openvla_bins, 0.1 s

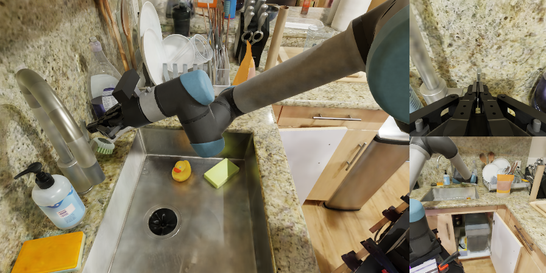R -269 -24 564, -92 28 29, 2 -68 74, 1. Camera 663, 3 -73 -68

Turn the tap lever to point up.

127 128 128 128 128 128 1
